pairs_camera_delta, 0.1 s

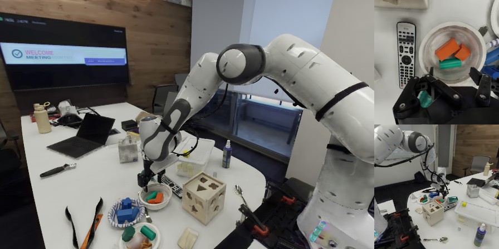R -162 297 867, -1 94 35, -65 26 -71, 80. Camera 669, 3 -94 -35

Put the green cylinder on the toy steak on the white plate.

position x=-3 y=+11 z=+5 rotation rx=+0.2 ry=+1.6 rz=+1.6 grip=+1
